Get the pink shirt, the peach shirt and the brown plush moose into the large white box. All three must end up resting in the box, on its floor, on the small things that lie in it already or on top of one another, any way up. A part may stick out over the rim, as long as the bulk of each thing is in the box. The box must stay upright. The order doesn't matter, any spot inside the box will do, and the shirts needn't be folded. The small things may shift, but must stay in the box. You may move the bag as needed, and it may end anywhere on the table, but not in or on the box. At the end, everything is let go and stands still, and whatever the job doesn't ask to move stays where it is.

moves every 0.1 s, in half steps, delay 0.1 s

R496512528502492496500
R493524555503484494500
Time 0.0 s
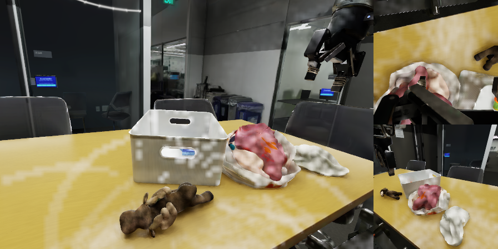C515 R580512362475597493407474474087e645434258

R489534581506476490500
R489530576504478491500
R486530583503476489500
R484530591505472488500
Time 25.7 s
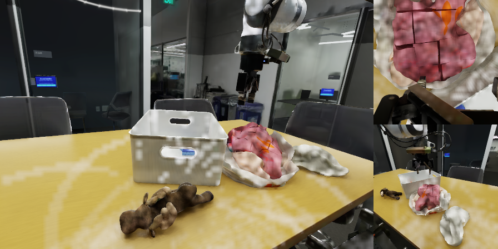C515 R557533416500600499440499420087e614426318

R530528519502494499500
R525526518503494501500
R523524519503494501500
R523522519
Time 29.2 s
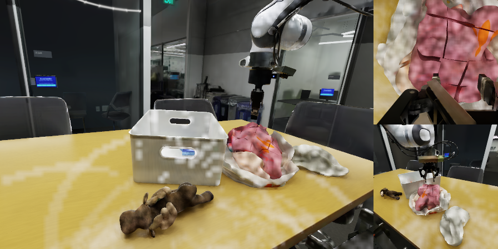C515 R566544421501600500471500404056e613427323

R493522509501450502500
R493522509501450502500
R492522507499450503500
R494522506499450503500
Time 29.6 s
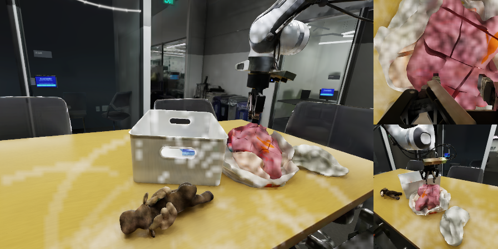C515 R565547422501600500495500400056e612428325

R494524506499450503500
R494534506499462503500
R494544506500472504500
R494536506500484504500
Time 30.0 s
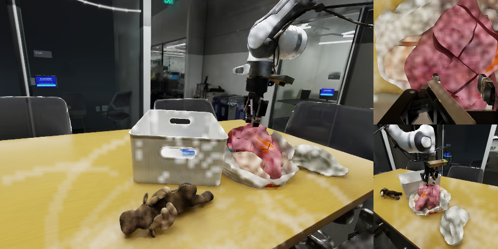C515 R565551423502600500516499401056e611430328

R497538502500492504500
R497534499
R496532498
R498524497
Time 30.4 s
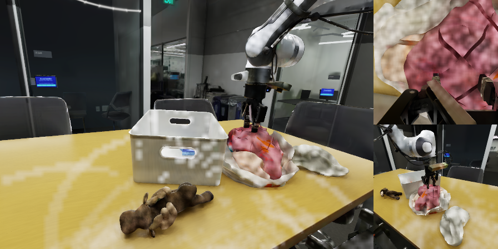C515 R565556424502600500519500402056e609431330

R500522496
R500522496
R499524494
R499528494
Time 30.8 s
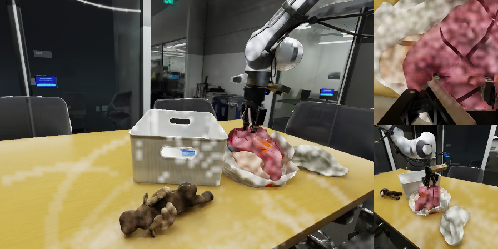C515 R565558424502600500519500402056e609432331

R499532494
R499530494
R499528494
R498526492
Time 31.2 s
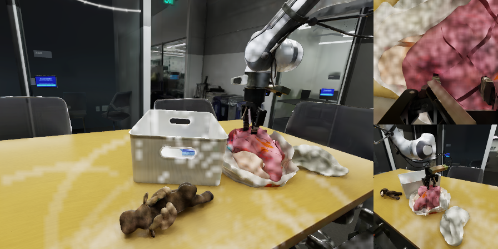C515 R565559424502600500519500402056e609432332

R498526492
R498524492
R499524494
R499522494
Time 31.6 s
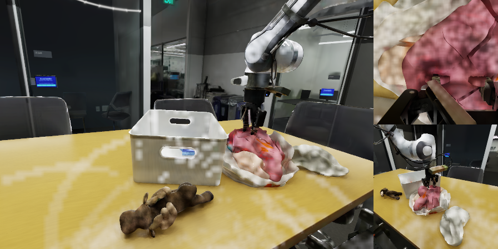C515 R565560424501600500519500402056e609432332

R499520494
R499520494
R499518494
R499518494
R499518494
R499518494
R499518494
R499518494
R499518494
R499518494
R499518494499498503460
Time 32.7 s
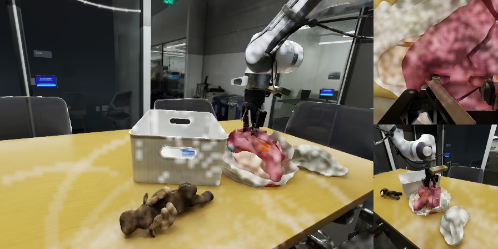C515 R565560424501600500519500402056e609432332

R499518494499498503460
R499518494499498503460
R499518494
R499518494
R499518494
R499518494
R499518494
R499518494
R499518494
R499518494
R499518494
R499518494
R499518494
R499518494
R499518494
R499518494
R499518494
R499518494
R499518494
R499518494
R499518494
R499494494
R499470494
R499446494
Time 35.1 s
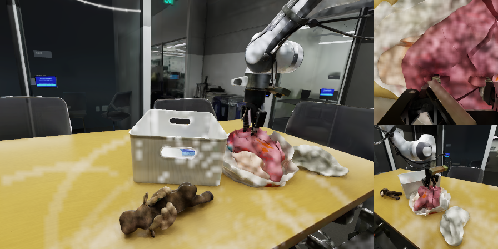C515 R565560424501600501519501402055e609432331

R499424494
R501432490
R503444489
R504462486
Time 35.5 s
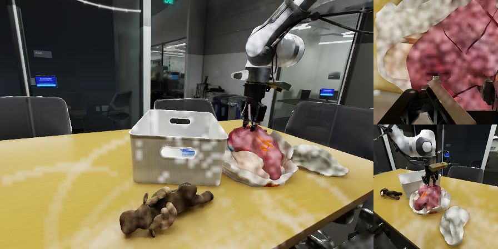C515 R564553425500600502520502402055e610431330

R504476486
R504480486
R504482486
R505482488
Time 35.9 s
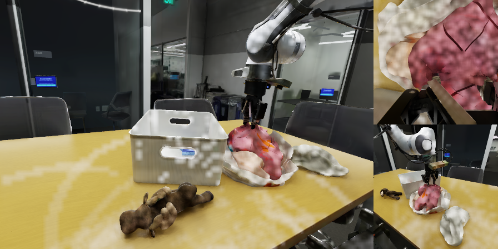C515 R564552424500600501520501402055e611430328

R501484490
R500490493
R500496496
hold
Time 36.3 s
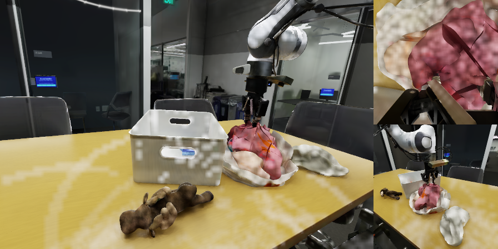C515 R564550423500600500520500402055e611429327

R502504499
R502504499
R502504499
hold
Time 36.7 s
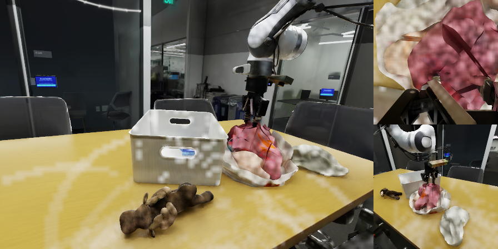C515 R564550423500600500520500402055e611429327

hold
hold
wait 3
R499482503
R499464503
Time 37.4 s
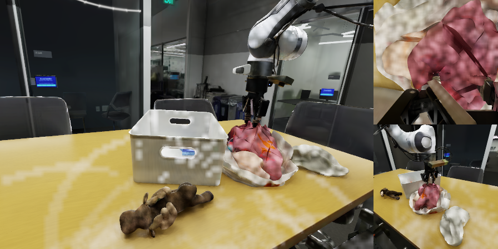C515 R565550423500600500520500402055e612429327

R499448503
R500436500
R500448500
R500464500
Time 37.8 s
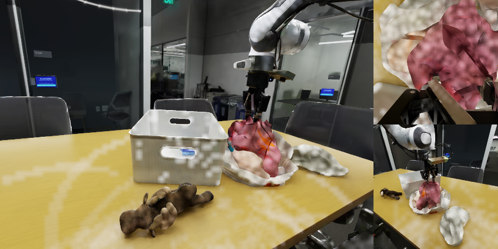C515 R564544423499600501520502402055e613428324

R500482500
R501492502
R499496503
R499496503
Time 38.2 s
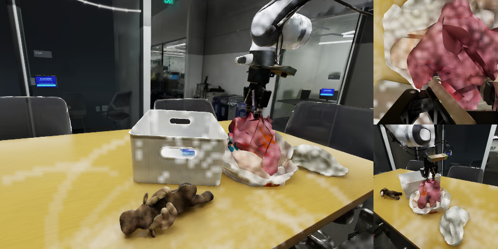C515 R565542423499600501520501402055e613427323

R499494503
R499496505
R499498505
R499502505
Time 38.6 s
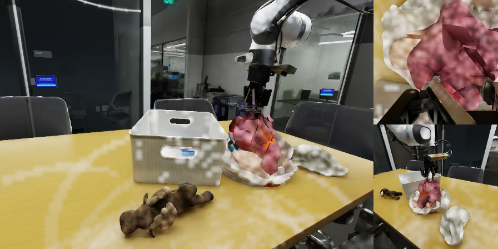C515 R565541423500600500520500402055e613427323

R498504504
R499506503
R499504503
hold
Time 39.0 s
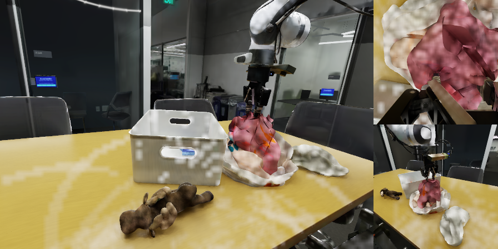C515 R564541423500600500520500402055e613427324

hold
hold
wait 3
R502462499
R502424499
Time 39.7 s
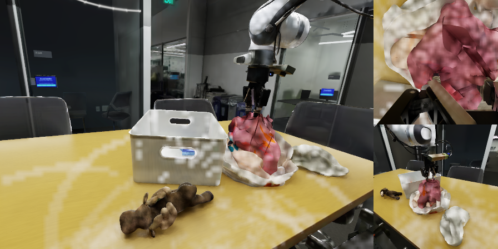C515 R564541423500600500520500402055e613427324

R501380497500492500490
R504350495500486500490
R505336492500482500490
R505336492500480500490
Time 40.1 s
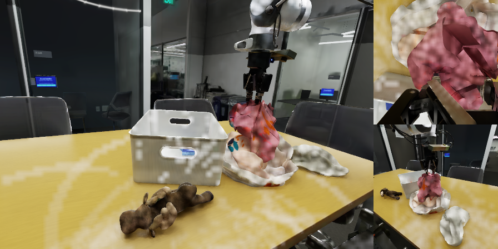C515 R564523424500600499525499403055e615426320

R492344491500478500490
R481352491500478500490
R453386488500480500490
R431420485500482500490
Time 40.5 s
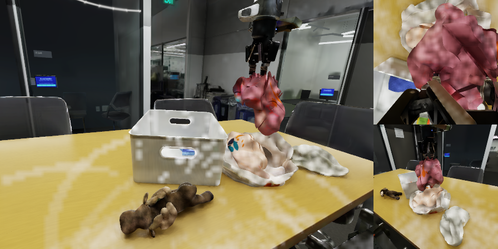C515 R563500423500600500535500406055e617425316

R415446482500482500490
R404474482499484498490
R399490485499484498490
R398500488499486498490
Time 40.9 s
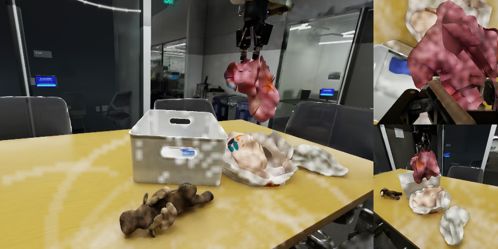C515 R550492419499600500544501410055e614425317

R425504495499492498490
R426502497499492498490
R424500496499492498490
R410498493501492497490
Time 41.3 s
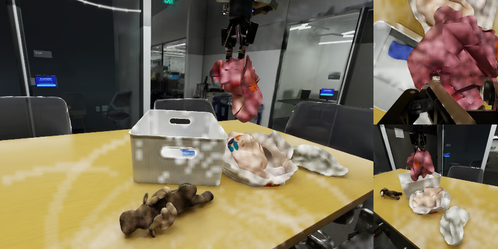C515 R540493417499600500550500413055e611427320

R427500494501494497490
R423500492501494497490
R422500493502494496490
R410498493502492496490
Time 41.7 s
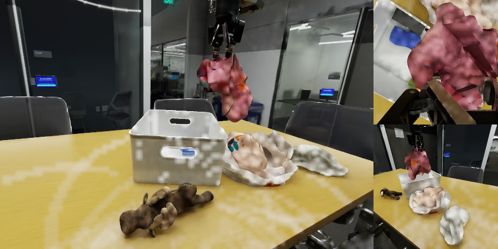C515 R528493415498600499555500417055e606429323

R428498496504494495490
R426502497504494495490
R423504499504494495490
R412506496504492495490
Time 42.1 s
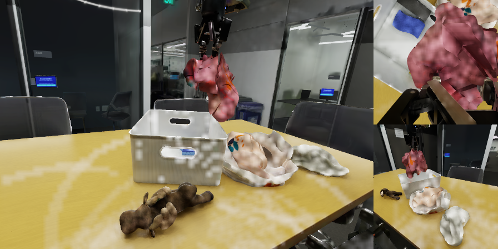C515 R515493412498600498561500420055e601432327

R430504499506496494490
R436526501506494494490
R439546503506494494490
R439560503504492495490
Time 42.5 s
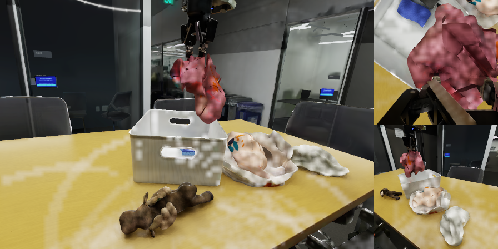C515 R506496410498600497565499424055e595436331

R450578506507490496490
R462588511508488498490
R477596511508486498490
R490572511508490498490
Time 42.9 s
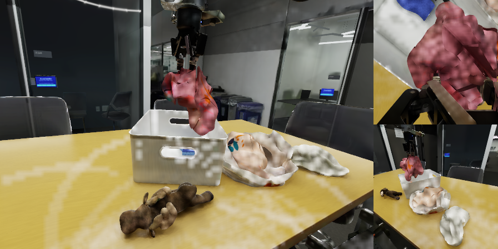C515 R500508410499600496569498427055e592439333

R495572508508492498490
R499576505509492499490
R500588504509492499490
R503572505509494499490
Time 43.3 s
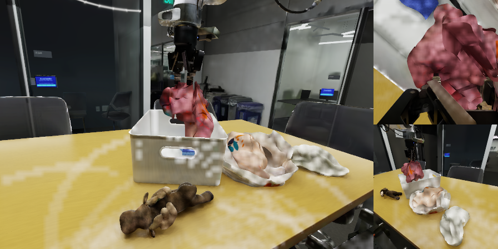C515 R499518410500600496571498430055e591440335

R505576504508496498490
R504580507509496499490
R504590507509498499490
R504572507509498499490
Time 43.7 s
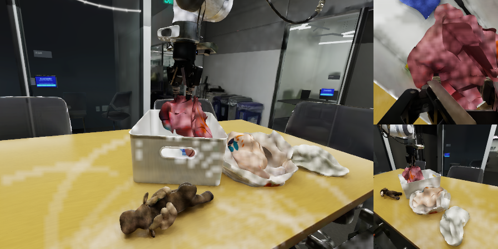C515 R498531410500600497572498431055e590442336

R506576506508498498490
R504580507508498498490
R504588507507498500490
R504572507507500500490
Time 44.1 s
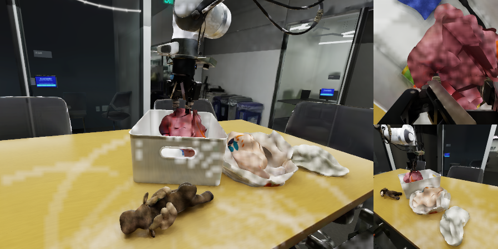C515 R499542410500600497572498431055e589444338

R504568507507500500490
R504560507508500498490
R505556504508498498490
R505554504508498498490
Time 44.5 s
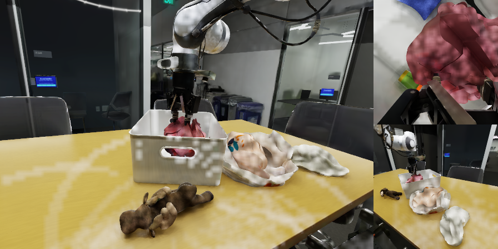C515 R499551410500600496572498431055e587446340

R503540505509500499490
R503534505509500499490
R503528505509500499490
R505528504508500498490
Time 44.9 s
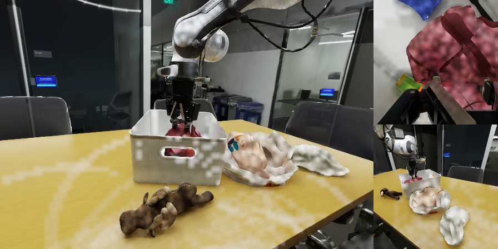C515 R499556410499600496573498431055e586447341

R505528504508500498490
R505530504508500498490
R505530504508500498490
R505526504508500498490
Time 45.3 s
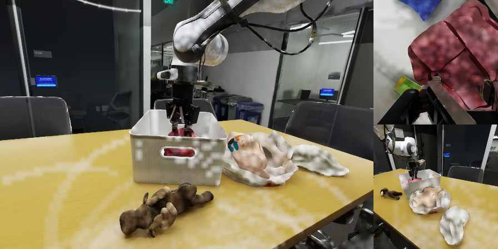C515 R499559410500600496573498432055e586448341

R504520502508500498490
R504514502509500499490
R504510502509500499490
R504508502508500498490
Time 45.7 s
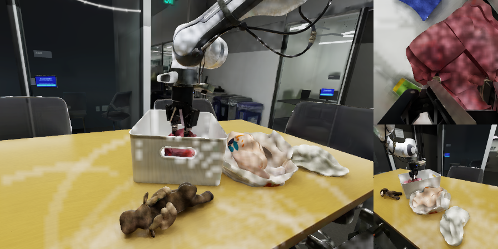C515 R499560410499600497573498432055e586449342

R505506501506502499490
R503502498
hold
R503496498
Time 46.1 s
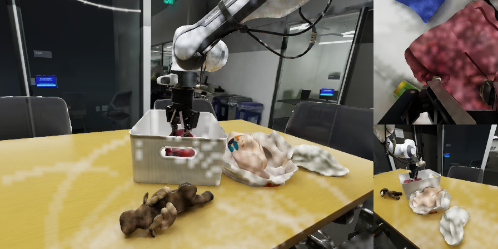C515 R499562411500600499573500431055e585449342

R506494499
R506494499
R504496500
hold
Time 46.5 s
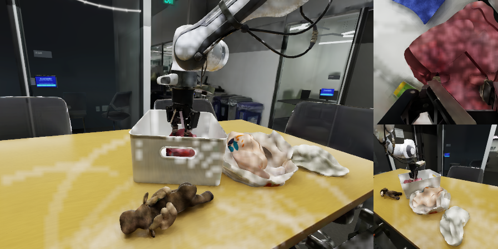C515 R499561411500600500573500431055e586448341

hold
hold
hold
hold
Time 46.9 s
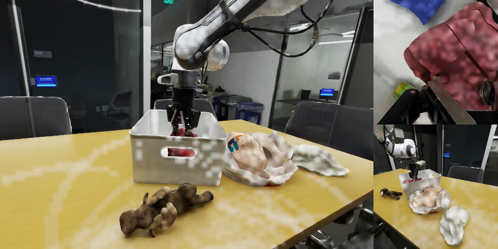C515 R499561411500600500573500431055e586448341

hold
R497500499500500500517
R497500499500500500517
R497500499500500500517
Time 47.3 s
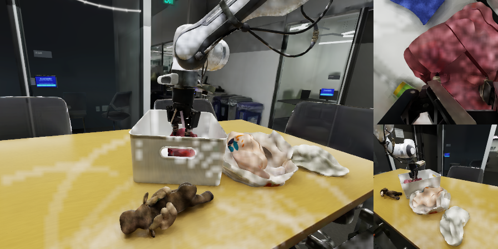C515 R499561411500600500573500431055e586448341

R497500499500500500516
R497500499500500500508
R498500501
hold
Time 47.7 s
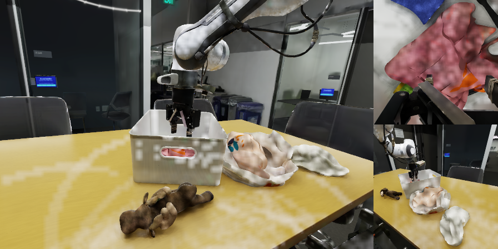C515 R499561410500600500573500431072e586448341

hold
hold
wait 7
R498464501
R498430501
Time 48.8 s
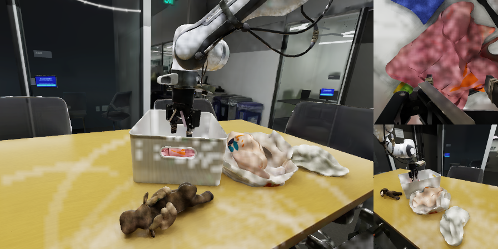C515 R499561411500600500573500431072e586448341

R502396499499506498500
R509374495497510499500
R518382492497524499500
R527402491496536500500
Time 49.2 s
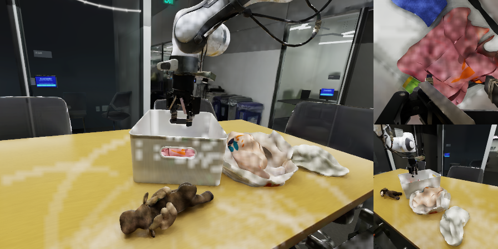C515 R499546412500600503569502428072e588444338

R542430492494546501500
R554450494494550501500
R567468495492552502500
R578480494492552502500
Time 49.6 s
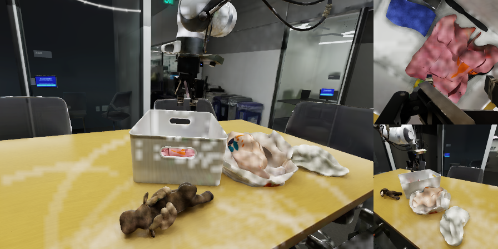C515 R503536414501600503553502415072e591440335

R583490491492552502500
R584494490494552501500
R584496490495552503500
R582498489495552503500
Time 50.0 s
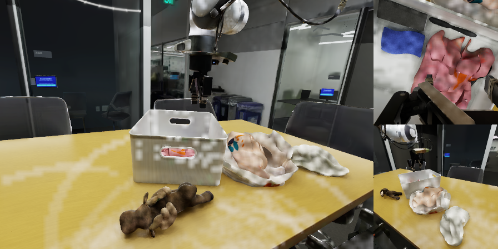C515 R516535416502600502526501403072e596436332

R580498490496554505500
R578498494497554506500
R576500495497552506500
R576500495498552508500
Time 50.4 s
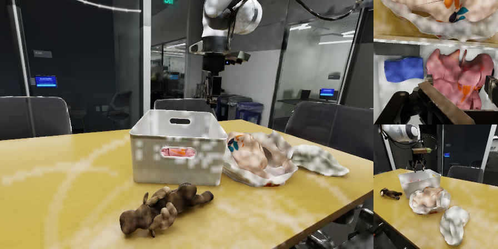C515 R527534417503600501500501400072e601433329

R576500495500552507500
R576500495500552507500
R575500493499552505500
R575500493499552505500
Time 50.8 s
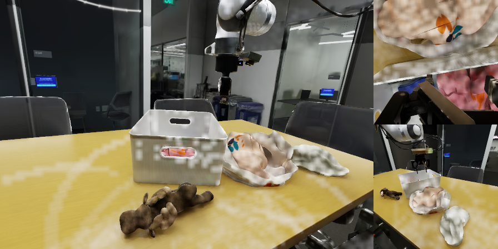C515 R537535419503600501477502403072e604431326

R573502494499554505500
R573504494500554507500
R571508495500552507500
R569512494498550508500
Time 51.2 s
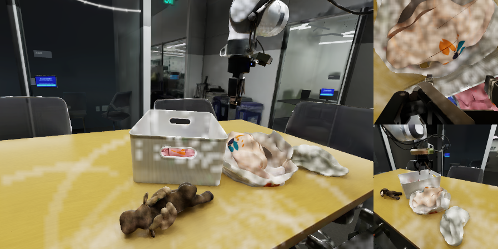C515 R550535420503600501449502414072e608429324

R550510491498536508500
R539516491500524507500
R530520492499514505500
R527524491499508505500
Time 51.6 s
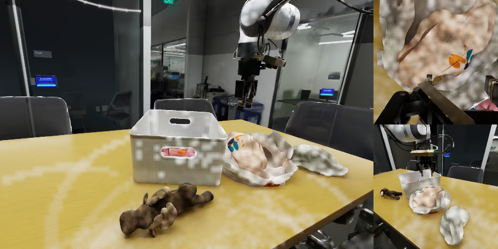C515 R557537421503600501436502423072e611428323

R524522493499506505500
R522520494499506505500
R519516493499504505500
R517514493499504505500
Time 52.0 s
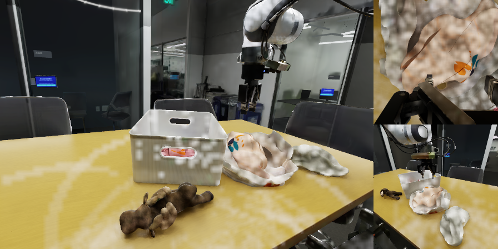C515 R560540421503600500435502424072e611428323

R515514494499504505500
R515514494499502505500
R510512494499502505500
R508508493499502505500
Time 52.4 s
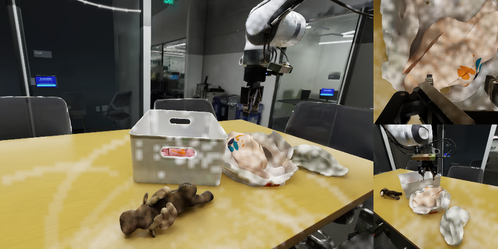C515 R562542421503600500434502425072e611428323

R503504494499500505500
R501502495500500507500
R501502495500500507500
R501502495499500505500
